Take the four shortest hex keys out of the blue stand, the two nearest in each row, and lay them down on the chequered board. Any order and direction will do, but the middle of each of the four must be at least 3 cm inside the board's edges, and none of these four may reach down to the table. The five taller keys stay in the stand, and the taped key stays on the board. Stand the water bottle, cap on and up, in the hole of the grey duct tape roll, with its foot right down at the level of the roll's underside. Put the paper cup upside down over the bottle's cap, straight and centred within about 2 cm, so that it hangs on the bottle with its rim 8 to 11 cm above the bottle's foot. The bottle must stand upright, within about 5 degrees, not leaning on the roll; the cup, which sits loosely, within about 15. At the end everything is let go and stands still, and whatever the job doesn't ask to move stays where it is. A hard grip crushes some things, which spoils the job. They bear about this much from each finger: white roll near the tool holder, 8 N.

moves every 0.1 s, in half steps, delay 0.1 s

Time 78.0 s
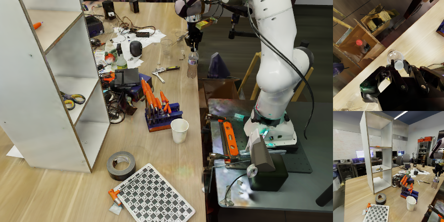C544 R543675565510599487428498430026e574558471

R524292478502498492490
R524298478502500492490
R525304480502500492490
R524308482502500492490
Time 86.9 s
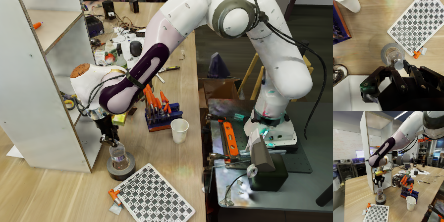C544 R451687396517598498491500400031e543565421

R505502504500500500540
R502496499500500500534
R501494497500500500522
R499492498500498500510
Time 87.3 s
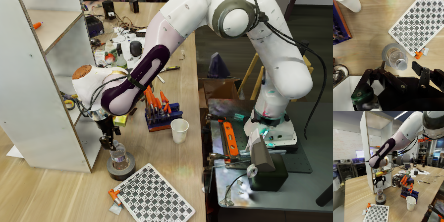C544 R451688397517599499490501400072e543565421

R499492498
R499492498
R499494498
R502496499
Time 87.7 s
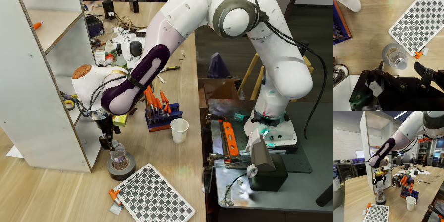C544 R451688397517599499491501400081e543565421

hold
hold
hold
hold
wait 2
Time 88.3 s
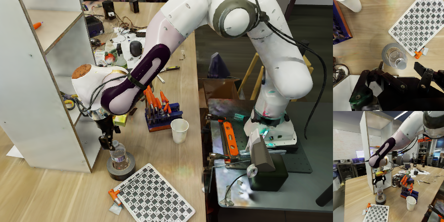C544 R451687397517599499491501400081e544564421

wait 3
R500466500
R500432500
R534414498501498497500
R565408494501494497500
